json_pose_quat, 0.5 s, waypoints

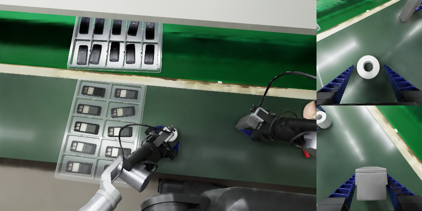R 306 -110 61, 26 46 -85, 87 -50 0, 70. L 230 209 25, 57 -47 -67, -63 -77 0, 94. Camera 126 251 876, 26 2 -96, 9 -100 0
{"right": {"position": [0.306, -0.110, 0.061], "rotation": [0.139, -0.832, -0.482, -0.236], "gripper": 0.070}, "left": {"position": [0.230, 0.209, 0.025], "rotation": [0.138, 0.860, -0.307, 0.383], "gripper": 0.094}}

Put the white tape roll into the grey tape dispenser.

{"right": {"position": [0.306, -0.111, 0.060], "rotation": [0.209, -0.785, -0.454, -0.367], "gripper": 0.071}, "left": {"position": [0.233, 0.207, 0.023], "rotation": [0.140, 0.858, -0.312, 0.382], "gripper": 0.022}}
